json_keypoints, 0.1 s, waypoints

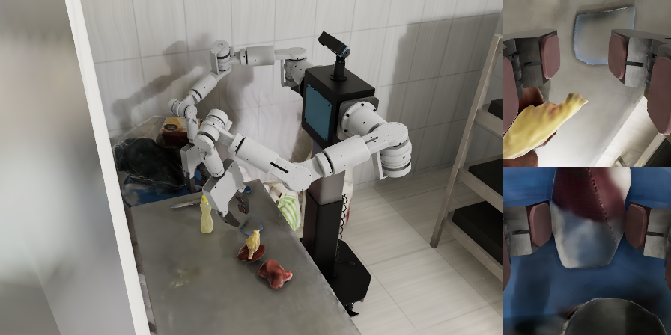R 550 -320 -145, -1 -1 -100, 83 55 -2, 67. L 509 226 102, -31 -19 -93, -79 -50 36, 53. Camera 909 1477 1232, -28 -78 -56, -94 34 0
{"right": {"points": [551.7, -319.1, -24.8, 513.8, -344.2, -144.1, 586.5, -296.1, -145.4]}, "left": {"points": [546.1, 248.7, 214.0, 480.2, 207.3, 115.6, 537.7, 244.0, 88.9]}}

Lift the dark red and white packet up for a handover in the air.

{"right": {"points": [551.5, -319.2, -26.9, 513.9, -343.4, -146.2, 585.9, -297.2, -147.6]}, "left": {"points": [545.6, 246.7, 212.2, 479.7, 205.5, 113.7, 537.5, 241.4, 87.1]}}
